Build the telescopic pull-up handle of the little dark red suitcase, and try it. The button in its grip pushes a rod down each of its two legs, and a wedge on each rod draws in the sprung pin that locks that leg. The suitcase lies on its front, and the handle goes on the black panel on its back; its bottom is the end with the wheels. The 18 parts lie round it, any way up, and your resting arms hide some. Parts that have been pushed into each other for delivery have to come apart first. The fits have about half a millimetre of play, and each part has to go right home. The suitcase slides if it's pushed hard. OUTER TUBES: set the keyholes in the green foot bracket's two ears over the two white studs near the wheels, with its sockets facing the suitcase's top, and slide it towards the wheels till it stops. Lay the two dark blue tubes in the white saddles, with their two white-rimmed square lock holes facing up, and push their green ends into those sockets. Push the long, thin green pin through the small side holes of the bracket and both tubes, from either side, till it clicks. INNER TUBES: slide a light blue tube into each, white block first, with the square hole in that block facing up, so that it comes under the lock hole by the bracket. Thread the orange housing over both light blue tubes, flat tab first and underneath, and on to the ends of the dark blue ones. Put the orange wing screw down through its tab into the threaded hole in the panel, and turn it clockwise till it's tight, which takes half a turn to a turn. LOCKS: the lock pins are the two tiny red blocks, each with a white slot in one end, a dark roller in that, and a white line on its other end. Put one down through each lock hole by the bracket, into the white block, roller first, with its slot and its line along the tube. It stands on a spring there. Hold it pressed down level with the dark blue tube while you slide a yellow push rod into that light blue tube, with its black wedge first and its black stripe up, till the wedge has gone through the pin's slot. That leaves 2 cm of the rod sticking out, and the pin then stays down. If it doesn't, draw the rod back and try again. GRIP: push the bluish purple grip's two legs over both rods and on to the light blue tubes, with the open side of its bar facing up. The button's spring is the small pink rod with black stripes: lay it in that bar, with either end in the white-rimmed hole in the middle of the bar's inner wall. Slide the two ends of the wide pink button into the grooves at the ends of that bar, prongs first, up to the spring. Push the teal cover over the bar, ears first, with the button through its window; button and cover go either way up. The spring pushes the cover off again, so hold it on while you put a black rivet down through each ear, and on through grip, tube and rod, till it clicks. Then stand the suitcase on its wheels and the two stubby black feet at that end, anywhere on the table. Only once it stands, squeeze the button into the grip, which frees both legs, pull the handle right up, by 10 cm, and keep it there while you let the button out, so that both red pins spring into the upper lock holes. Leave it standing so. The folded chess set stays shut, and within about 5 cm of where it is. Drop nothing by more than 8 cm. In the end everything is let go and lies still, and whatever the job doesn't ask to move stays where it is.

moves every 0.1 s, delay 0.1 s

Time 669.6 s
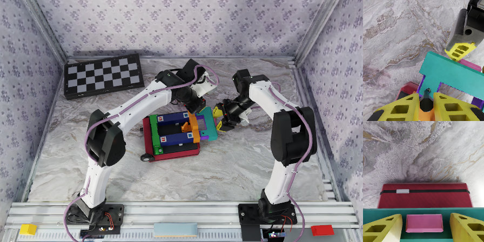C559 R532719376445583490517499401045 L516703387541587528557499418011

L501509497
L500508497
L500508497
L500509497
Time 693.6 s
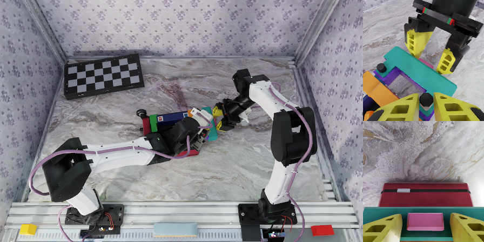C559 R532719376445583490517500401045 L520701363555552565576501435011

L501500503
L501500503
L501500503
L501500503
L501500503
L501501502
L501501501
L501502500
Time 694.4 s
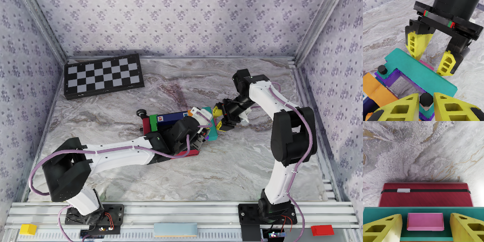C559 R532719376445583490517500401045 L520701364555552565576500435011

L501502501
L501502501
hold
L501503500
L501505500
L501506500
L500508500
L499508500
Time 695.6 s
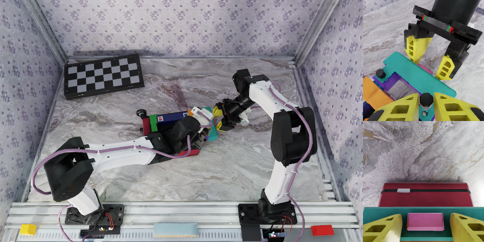C559 R532719376445583490517500401045 L521701364556550566576500435011

L496513498
L496512498
L495513497498499503490
L495513497498499503490
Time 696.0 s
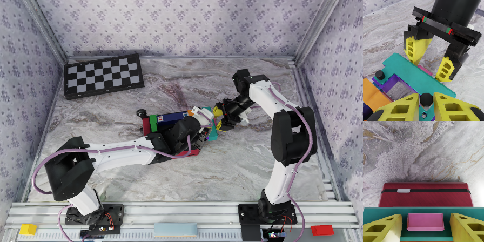C559 R532719376445583490517500401045 L522701365556549566576499435011

L495513498498499503490
L496511498
L497507498
L498503499
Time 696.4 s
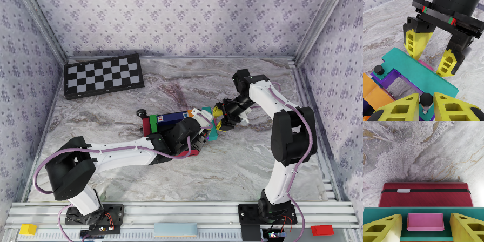C559 R532719376445583490517500401045 L521703364556551566576500435011

L498502499
L498502499
L498502499
L498502499
L498502499
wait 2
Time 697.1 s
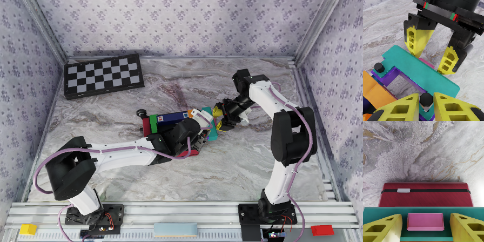C559 R532719376445583490517500401045 L520704364555552566577500436011

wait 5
L500500500
L500502501
L501504501
L501506500
L501509500
L501512500
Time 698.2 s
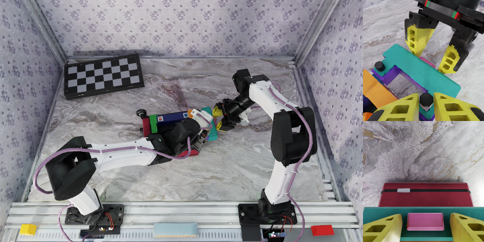C559 R532719376445583490517500401045 L520704364555552566577500436011

L501515501
L501516501
L500517501
L501520500
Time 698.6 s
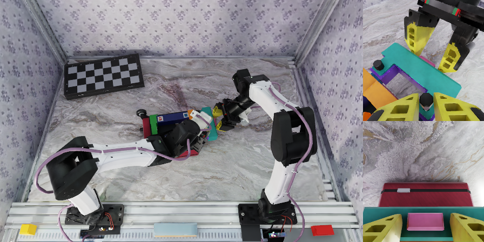C559 R532719376445583490517500401045 L520706364555551566577500436011

L501520500
L501517500
L500516499499501502490
L499517498499501503490
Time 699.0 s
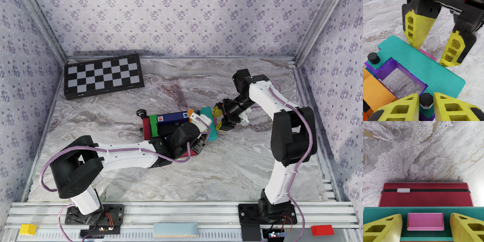C559 R532718376445583490517500401045 L520710364555552566577500436011

L498518497498501504490
L496522497497501505490
L495525496497501506490
L494528495496501507490
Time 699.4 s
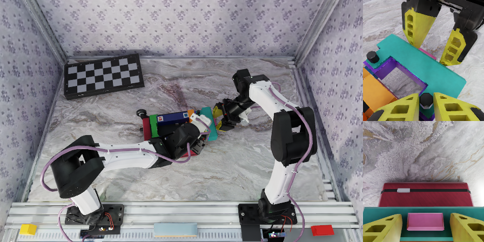C559 R532718376445583490517500401045 L520710364555551566577500436011

L494527495496501507490
L494525495496501507490
L494524495496501507490
L494523495496501507490
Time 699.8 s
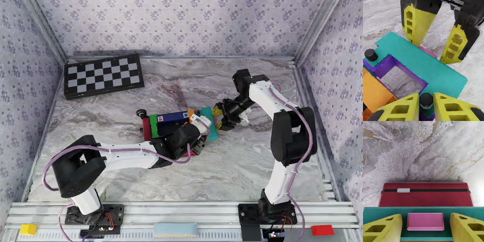C559 R532718376445583490517500401045 L520711364554552566577500436011

L494523495496501506490
L494523495496501506490
L494523495496501506490
L495522495496501507490
L495521495496501507490
L494521495496501507490
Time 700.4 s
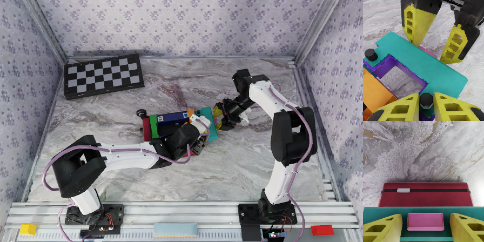C559 R532719376445583490517500401045 L520711364555551566577500436011

L494521496496501507490
L494521496496501507490
L495521495496501507490
L495521495496501507490
L495521496496501507490
L494521496496501507490
L494521496496501506490
L495521495496502507490
L500500500500500500490
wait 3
L500501500500500500514
L500501500500500500511
L500501500500500500509
hold
hold
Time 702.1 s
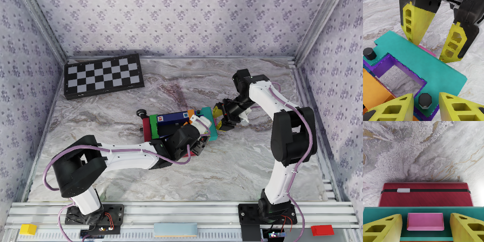C559 R532718376445583490517500401045 L520712364555551566577500436021

hold
L495489494
L491478488
L489473485
L488468486
L495468491502500497500
L500468496503500494500
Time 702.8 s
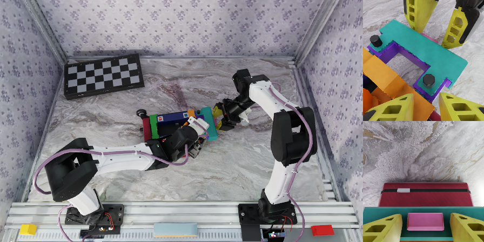C559 R532718376445583490517500401045 L516712360551557564577503436021

L503469499504500493500
L506468500504500491500
L506467501505500491500
L506467501505500491500
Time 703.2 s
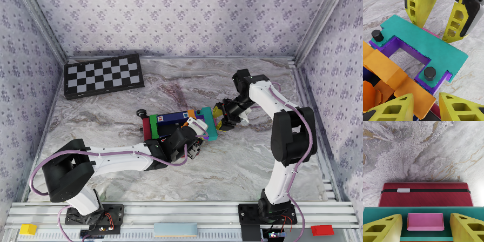C559 R532718376445583490517500401045 L515711359550558564577503436021

L507469501505500492500
L507476501504500493500
L506485502502500495500
L506489503502500496500
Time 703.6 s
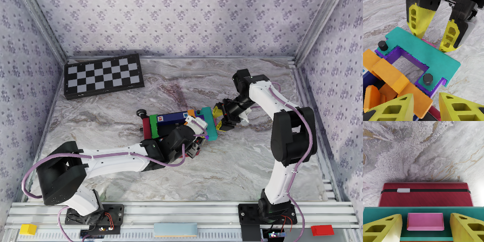C559 R532718376445583490517500401045 L515707359552555565577502436021

L506489503502500496500
L505490503502500496500
L504492503501500497500
L503495502
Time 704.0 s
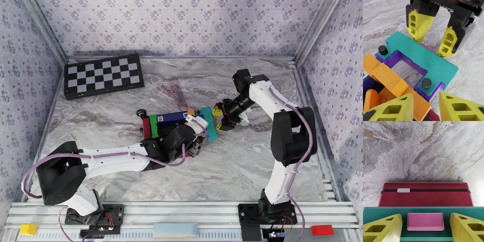C559 R532718376445583490517500401045 L516705359554553566577501436021

L501498501
hold
L499502500
L499502500
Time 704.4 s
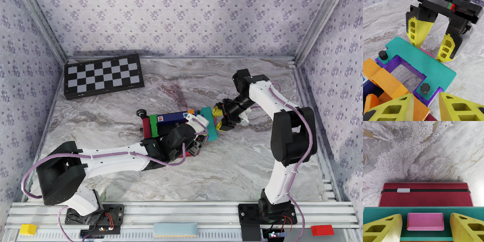C559 R532718376445583490517500401045 L517703360554552566577500437021

L499502500
L500502499
L500502499
L500502499
hold
L500502499
R506495501 L500502499
R512490503
R515477503 L500502499
R516466502
R517467500
R520474496497501495500
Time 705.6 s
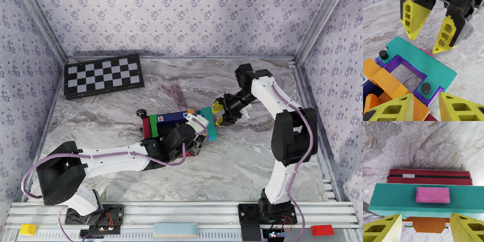C559 R531711378441580491519503402045 L517703360554552566577500437021

R522487494496502493500
R521495494497503493500
R520501494497503493500
R519502496498502493500
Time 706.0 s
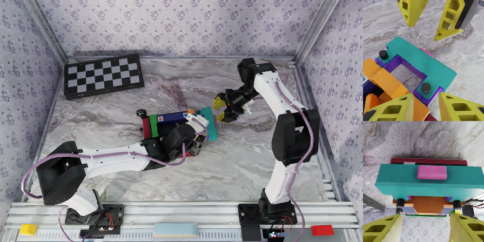C559 R532705377440579490519502402045 L517703360554552566577500436021

R519502497499502493500
R519502498499503493500
R517502499500502493500
R513503499500501493500
